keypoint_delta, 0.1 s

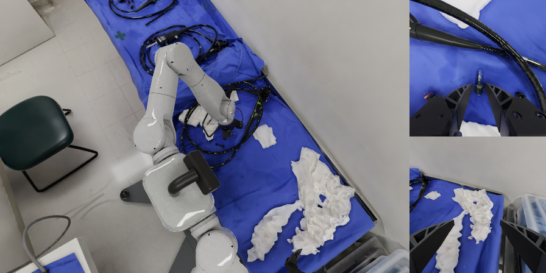R 378 1032 -121, 53 56 64, 78 -4 -62, 89. L 130 1288 458, 21 98 -5, -24 0 -97, 34. Camera 1301, 0 95 32, 100 0 0

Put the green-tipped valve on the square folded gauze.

L500500500501501504498501494
